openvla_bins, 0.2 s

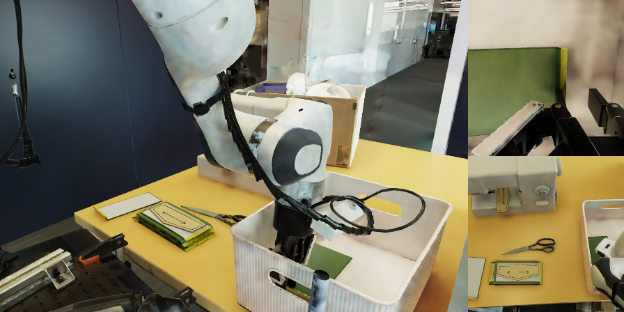R 97 241 663, -8 97 24, -65 14 -75, 31. Camera 493, 0 -94 -33

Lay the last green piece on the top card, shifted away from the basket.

128 128 128 128 128 128 90
